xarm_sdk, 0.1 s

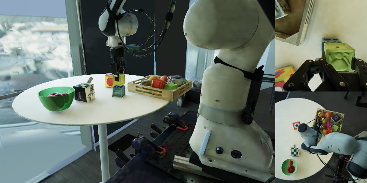R 551 -183 103, -3 0 -100, -33 94 1, 49. Camera -82 476 325, 58 -75 -31, -79 -61 0
arm.set_servo_cartesian([551.1, -183.5, 102.9, 179.6, -1.4, -160.5])
arm.set_gripper_position(477)

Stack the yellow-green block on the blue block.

arm.set_servo_cartesian([558.0, -185.5, 107.1, 179.9, -0.8, -160.5])
arm.set_gripper_position(84)
